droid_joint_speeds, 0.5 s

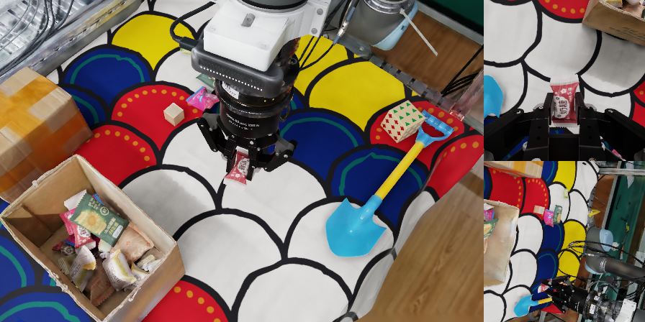R joints 5 -85 84 -94 -89 -9, 542 164 212, 10 2 -99, 28 -96 1, 29. Camera 784 327 744, -41 -28 -87, -62 79 4

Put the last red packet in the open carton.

[-0.14, 0.49, -0.58, 0.01, 0.03, -0.14, 0.67]
